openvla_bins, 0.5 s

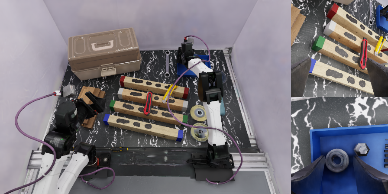R 255 -254 1210, 9 -38 92, 99 14 -5, 48. L -223 26 794, 16 -61 78, 85 -32 -43, 91. Camera 947, -2 -51 -86

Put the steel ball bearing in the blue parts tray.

128 117 102 125 129 130 134 128 128 128 128 128 128 255
